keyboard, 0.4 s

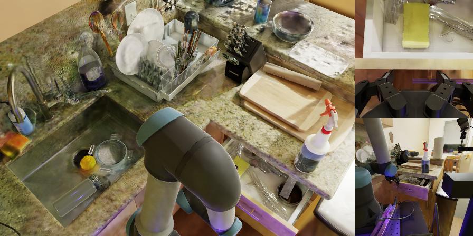R 170 1154 566, 22 94 26, 75 0 -66, 81. Camera 1247, 0 78 62, 100 0 0

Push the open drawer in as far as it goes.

> d15 w16 x1
